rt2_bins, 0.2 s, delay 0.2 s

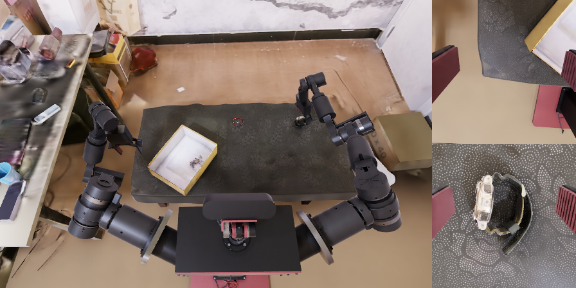R 682 -465 65, 11 -29 -95, -94 -34 0, 83. L 383 467 245, 2 -2 -100, 4 -100 2, 86. Camera -170 39 1327, 48 2 -88, -1 -100 -2

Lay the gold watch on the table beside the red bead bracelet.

0 128 129 120 128 128 128 0 128 128 128 128 128 128 0
